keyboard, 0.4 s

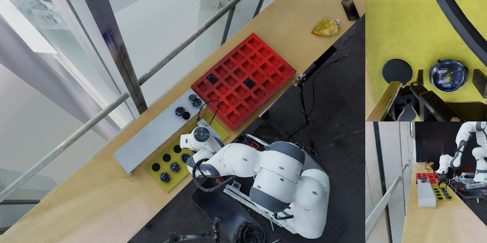R 84 1445 261, 0 100 0, 68 0 -74, 70. Camera 1466, 1 96 28, 100 -1 0

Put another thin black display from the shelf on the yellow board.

> a8 r38 w24 e14 x1
